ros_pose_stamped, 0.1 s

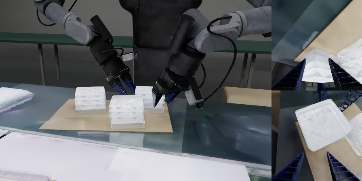R 156 -69 36, 12 67 -73, 98 -18 0, 59. L 225 55 41, -29 -32 -90, 74 -67 0, 58. Camera 942 138 318, -92 -23 -31, -24 97 1
right_pose: {position: {x: 0.1565, y: -0.0692, z: 0.0358}, orientation: {x: -0.716, y: -0.593, z: -0.282, w: 0.237}}
right_gripper: {position: 0.0590}
left_pose: {position: {x: 0.2252, y: 0.0546, z: 0.0405}, orientation: {x: 0.890, y: 0.397, z: -0.205, w: 0.091}}
left_gripper: {position: 0.0583}

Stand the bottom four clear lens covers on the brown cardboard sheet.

right_pose: {position: {x: 0.1552, y: -0.0747, z: 0.0625}, orientation: {x: -0.716, y: -0.593, z: -0.281, w: 0.237}}
right_gripper: {position: 0.0744}
left_pose: {position: {x: 0.2291, y: 0.0586, z: 0.0688}, orientation: {x: 0.891, y: 0.398, z: -0.200, w: 0.088}}
left_gripper: {position: 0.0750}
